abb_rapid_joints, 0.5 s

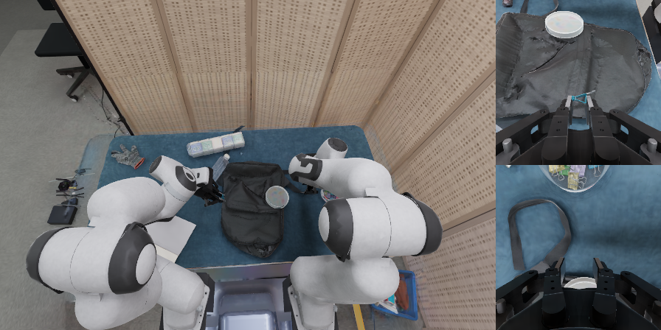R joints -9 -5 6 -154 15 147 26, 405 -259 119, -1 13 -99, -100 -5 1, 37. L joints -25 -16 19 -162 -50 139 77, 342 118 156, -1 -58 -81, -100 -3 4, 16. Camera -96 2 1160, 51 0 -86, 0 -100 0
T_ROB_R: MoveAbsJ [-9.1,-4.6,5.9,-153.8,15.5,147.2,25.9], vmax, fine, tool0;
T_ROB_R: g_MoveTo 37.2;
T_ROB_L: MoveAbsJ [-24.8,-16.1,19.5,-162.4,-49.6,138.8,77.0], vmax, fine, tool0;
T_ROB_L: g_MoveTo 15.9;

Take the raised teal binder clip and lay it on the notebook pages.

T_ROB_R: MoveAbsJ [-12.2,0.9,4.7,-152.9,-1.2,153.7,35.6], vmax, fine, tool0;
T_ROB_R: g_MoveTo 37.5;
T_ROB_L: MoveAbsJ [-17.5,-20.3,18.5,-165.4,-33.8,138.9,69.2], vmax, fine, tool0;
T_ROB_L: g_MoveTo 0.2;
